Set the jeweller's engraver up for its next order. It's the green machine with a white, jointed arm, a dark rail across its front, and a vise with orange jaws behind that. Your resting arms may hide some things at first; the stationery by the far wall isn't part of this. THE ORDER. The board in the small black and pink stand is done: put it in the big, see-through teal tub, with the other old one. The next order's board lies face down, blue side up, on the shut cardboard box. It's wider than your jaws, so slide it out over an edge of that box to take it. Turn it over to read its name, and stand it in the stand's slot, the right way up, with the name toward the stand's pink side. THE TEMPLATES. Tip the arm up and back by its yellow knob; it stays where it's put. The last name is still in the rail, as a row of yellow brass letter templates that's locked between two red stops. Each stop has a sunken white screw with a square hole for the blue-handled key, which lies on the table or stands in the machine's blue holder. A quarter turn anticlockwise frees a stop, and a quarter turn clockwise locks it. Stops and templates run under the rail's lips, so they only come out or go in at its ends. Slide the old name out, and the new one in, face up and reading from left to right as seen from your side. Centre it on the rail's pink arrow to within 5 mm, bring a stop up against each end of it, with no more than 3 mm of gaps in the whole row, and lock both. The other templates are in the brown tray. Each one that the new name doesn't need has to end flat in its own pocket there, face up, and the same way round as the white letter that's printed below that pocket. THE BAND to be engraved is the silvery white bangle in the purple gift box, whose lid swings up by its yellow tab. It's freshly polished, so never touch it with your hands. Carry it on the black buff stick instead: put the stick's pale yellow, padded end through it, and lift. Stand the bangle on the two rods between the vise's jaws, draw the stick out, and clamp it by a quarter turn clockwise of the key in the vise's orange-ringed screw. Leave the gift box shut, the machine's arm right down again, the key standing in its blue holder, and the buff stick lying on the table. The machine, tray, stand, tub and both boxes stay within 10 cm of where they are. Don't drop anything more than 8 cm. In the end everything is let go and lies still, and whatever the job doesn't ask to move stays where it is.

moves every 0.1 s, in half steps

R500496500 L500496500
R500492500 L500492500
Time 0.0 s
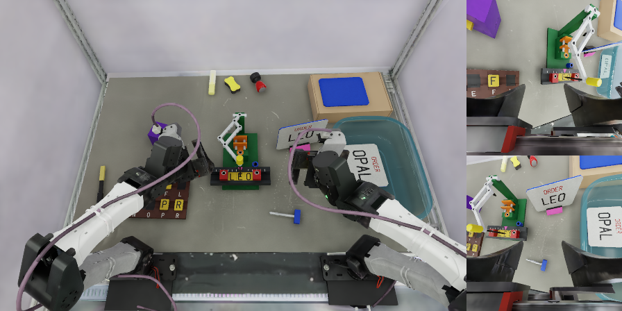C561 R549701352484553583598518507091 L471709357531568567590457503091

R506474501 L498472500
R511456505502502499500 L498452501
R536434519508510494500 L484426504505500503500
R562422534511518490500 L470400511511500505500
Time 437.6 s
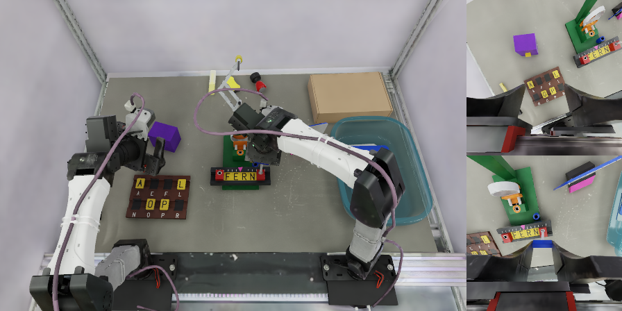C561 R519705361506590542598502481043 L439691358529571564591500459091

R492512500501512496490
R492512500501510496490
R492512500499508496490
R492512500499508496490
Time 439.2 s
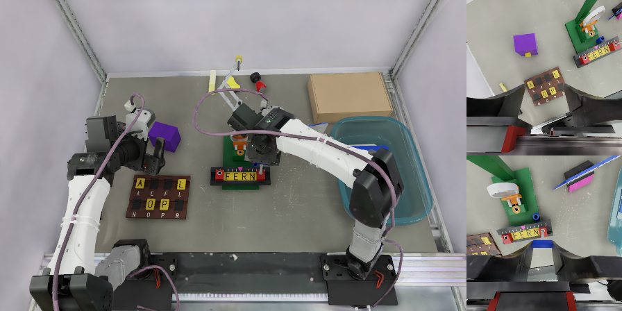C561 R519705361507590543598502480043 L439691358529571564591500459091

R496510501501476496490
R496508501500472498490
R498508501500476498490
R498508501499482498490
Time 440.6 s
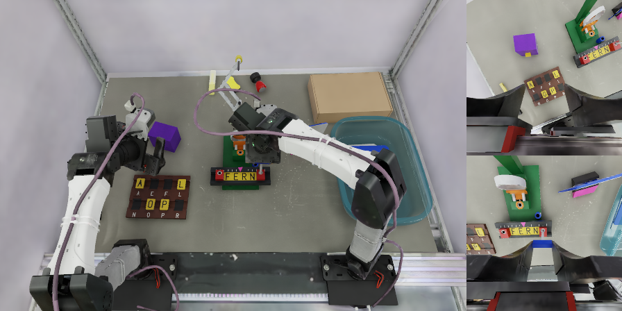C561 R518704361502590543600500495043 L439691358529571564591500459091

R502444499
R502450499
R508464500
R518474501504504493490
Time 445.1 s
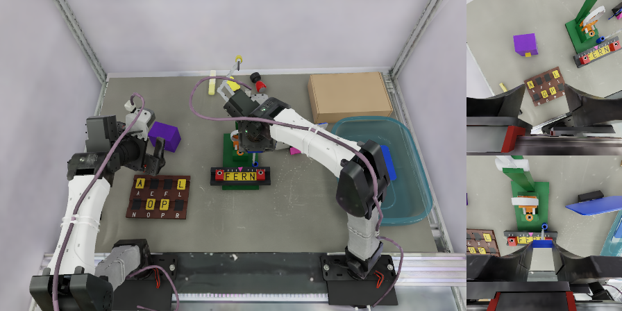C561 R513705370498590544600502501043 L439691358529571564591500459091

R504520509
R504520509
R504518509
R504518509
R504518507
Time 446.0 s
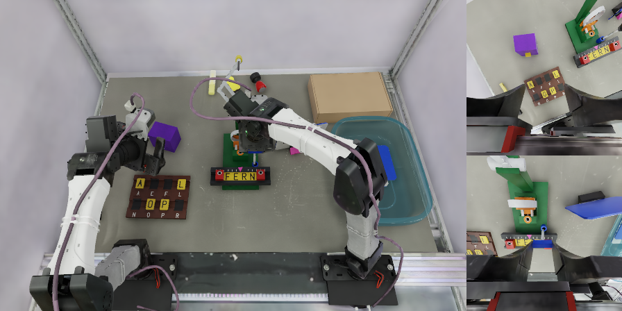C561 R513708372499590543600500501043 L439691358529571564591500459091

hold
R501500502
R503500505
R503500505
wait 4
R500502500
hold
R500506500498500500490
R500508500
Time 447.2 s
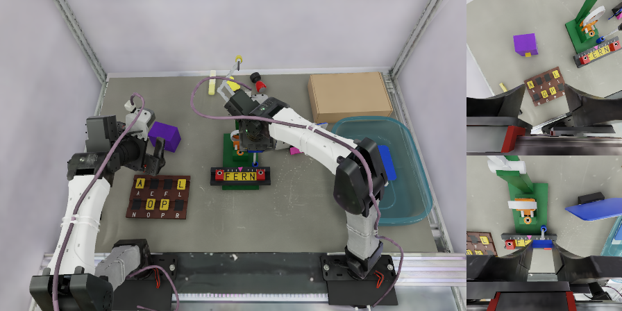C561 R513708372499590543600501501043 L439691358529571564591500459091

R500512498497500497490
R500512498
R500512498
R500510498497500497490
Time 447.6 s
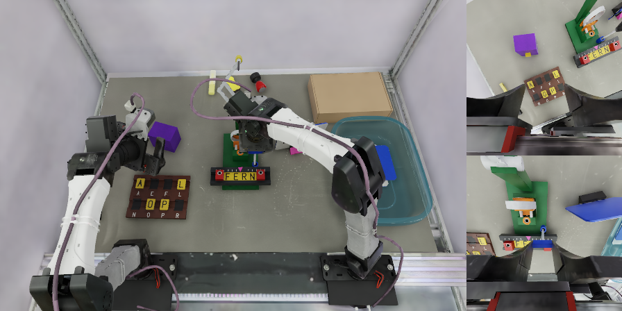C561 R514710372500591542600500501043 L439691358529571564591500459091

R500512498
R500516498497500497490
R500512498
R500508498497500497490
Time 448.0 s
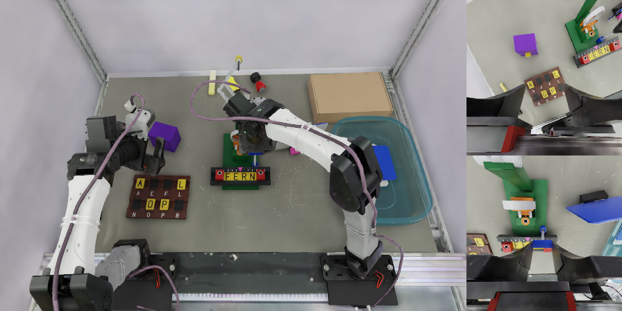C561 R514712372501592540600498501043 L439691358529571564591500459091

R500504498
hold
hold
R500494498
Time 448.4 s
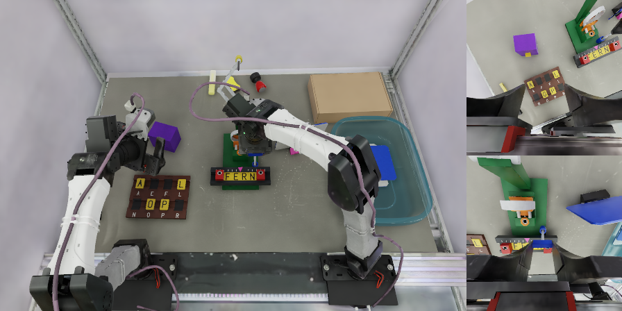C561 R514714372502592539600497501043 L439691358529571564591500459091

R500492498
R500492498
R500492498
R500494498
hold
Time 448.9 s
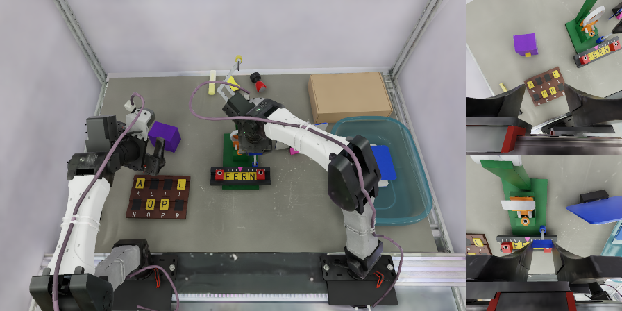C561 R514713372502592539600497501043 L439691358529571564591500459091

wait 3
R500504498 L501496504
R500506498 L502494507501498496500
R500512498 L511478523499494487500
R500520498 L518462542497490479500
R500522498 L534432577496482460494
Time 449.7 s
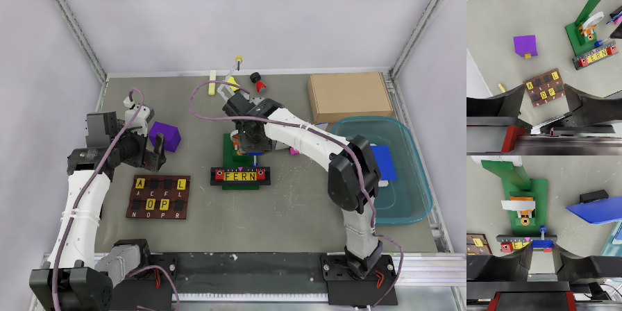C561 R514713372502592539600497501043 L440690361530571563592495461091

R500524498 L549408601493476445494
R500522498 L568392624491472428490
R500518498 L580386640488470417494
R500518498 L595388648482474409491
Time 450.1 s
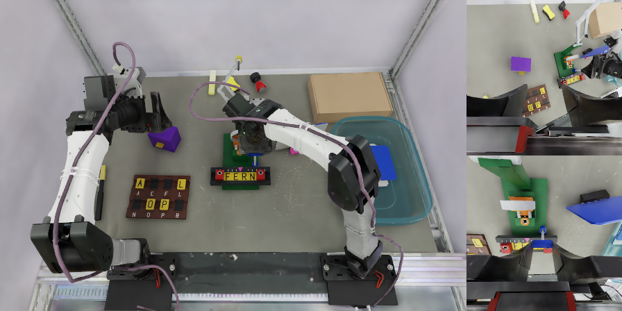C561 R514714372502592539600497501043 L447676380541564565591466475080

R500516498 L604392650479478404494
R500514498500502500530 L614400646472486398491
R500508498500502500530 L617408641467492395494
R500500500500500500525 L620418631460502395491
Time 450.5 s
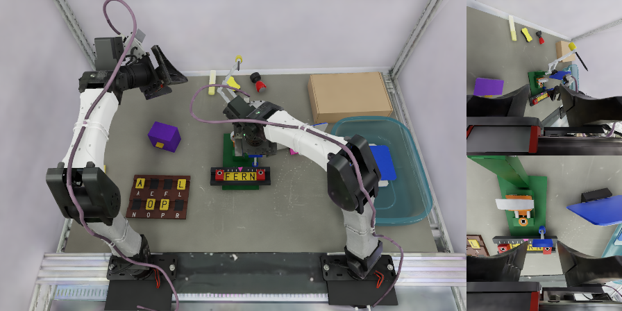C561 R514716372503592539600497501071 L461666405561550562569428491070

R498492501 L622428622456510396494
R499472498 L621444601449522400491
R500450494 L619456584443530405494
R515430489505498503500 L611476559438540412491
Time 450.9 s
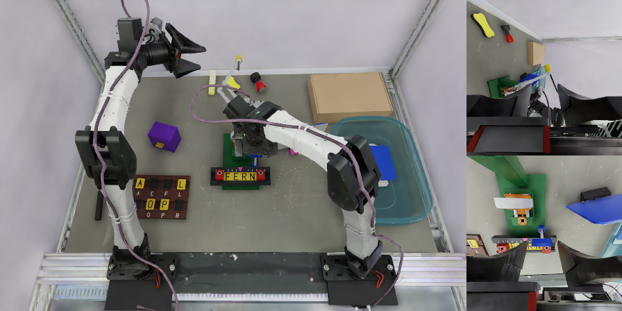C561 R514715371503592538600496501072 L477663424582530548530405510060

R528414486509494504500 L603492540436548420495
R563416479515488506500 L590512512434554434493
R594418472521480507500 L577522497436558445500
R627424472527474509508 L558518482446554460495
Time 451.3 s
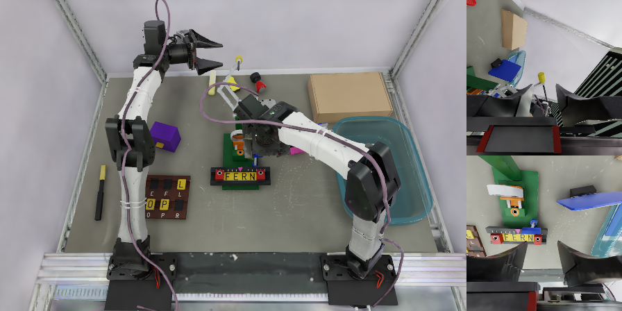C561 R524708366501591541600496506073 L491670431597513523503407537053

R634428484534468513508 L541510475458546469500
R634432491538462514510 L525494475474534479500
R634436491542456515505 L512482478487524486500
R628438491542452513507 L504478483496514493500
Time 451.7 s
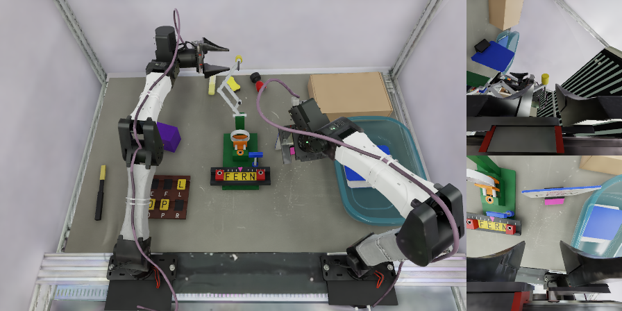C561 R549701361491585552599500516084 L495672430600504507500414551051

R622440492540450512500 L503484488499510496500
R598444494537450509505 L504492491499506498500
R578454495533452506500 L504494493
R546466497526456504500 L503496495
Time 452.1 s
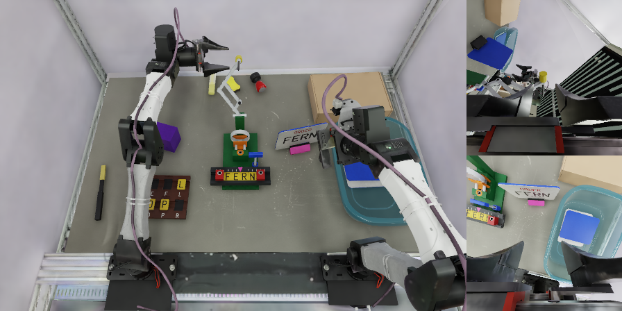C561 R570695359481576562596501528089 L495671429600503505500414551051

R527474499522460503500 L503498495
R506476501517468504500 L503500497
R496480501514474503500
R489482501512480503500
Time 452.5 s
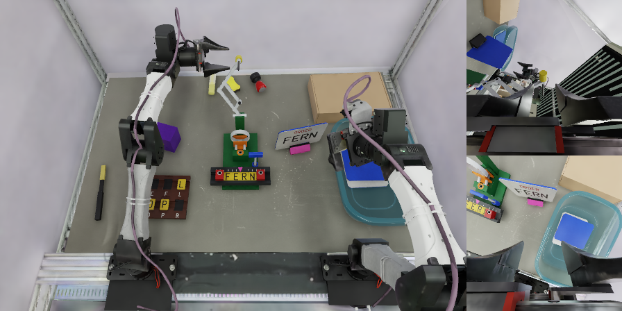C561 R574693358474573563592501538089 L495671428600502504500414551051

R489482501510486502500
R491484502508490502500
R493484502508492502500
R493484502508494502500
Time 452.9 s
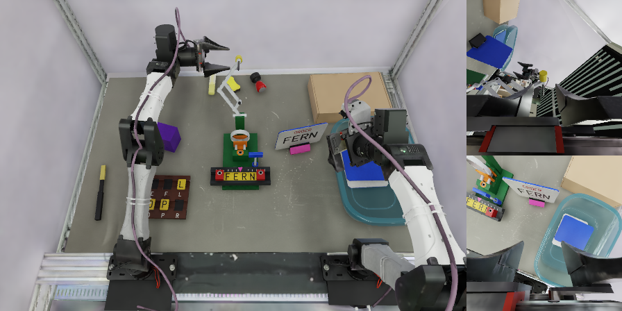C561 R573693358472573562591500541089 L495671428600502503500414551051

R493484502507494504500
R493486502507496504500
R495488503506498501500
R497492503
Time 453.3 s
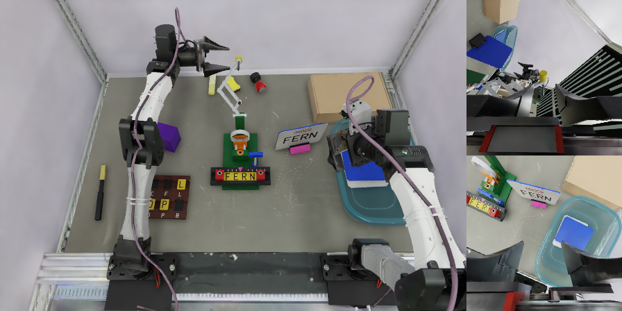C561 R573692358470571563591501543089 L495671428600502503500414551051

R499494504
R499496504
R499496504
R501496504
R501496504
R501498504
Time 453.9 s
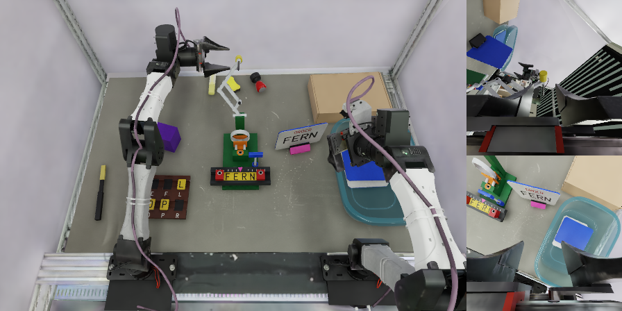C561 R573692358470571564591500543089 L495671428600502503500414551051

hold
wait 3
L504500499
L509500498502500500500
L519502497
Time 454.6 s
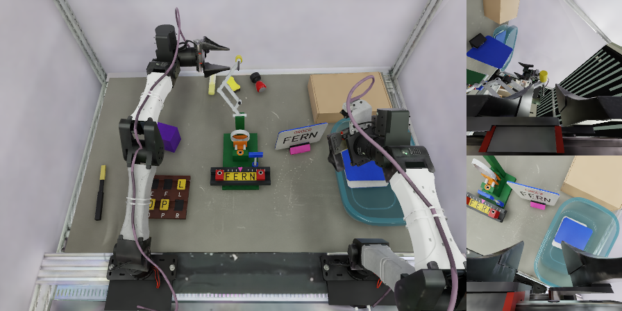C561 R573691358470571564591500542089 L495671428600502503500414551051

L532504496504500499500
L538504495
L542504498
L535508501
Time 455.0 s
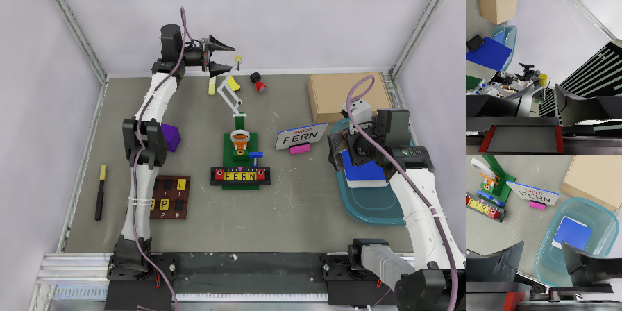C561 R573692358471571564591499542089 L500670427600502502501412548051

L527510507
L519506507
L513500507
L507496504
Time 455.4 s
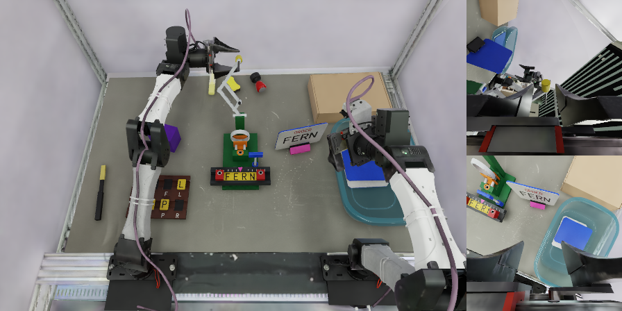C561 R573692358470571564591500542089 L503672428600502503501413549051

L506494501
L506496501
L506498501
L506498501
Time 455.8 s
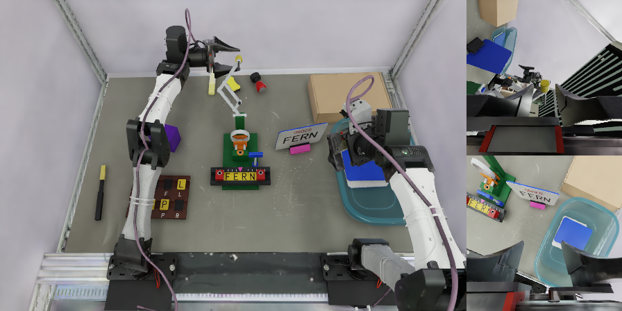C561 R573692358470571564591500542089 L503672428600502503500413549051

L504498499
hold
hold
hold
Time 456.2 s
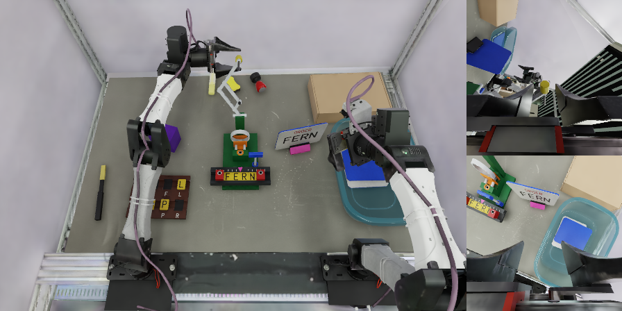C561 R573691359470571564591500542089 L504671428600502503500413550051

hold
L498498500502500500461
L498500500502500500461
L498500500502500500471
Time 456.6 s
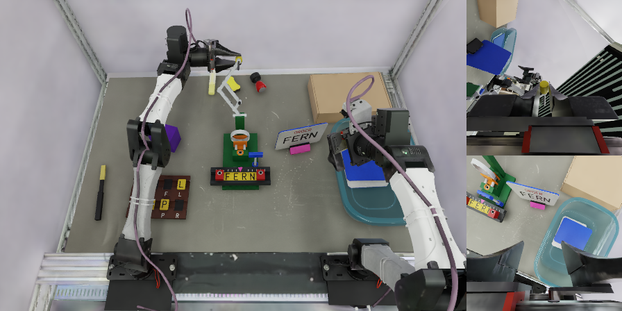C561 R573691359470571564591500542089 L504671428600502504500413549020

L499500498500502500492
L499500498500502500492
L499500498500502500493
L499500496
L499498496
L499494487506502500490
L499490481512502501490
L499482465525502500490
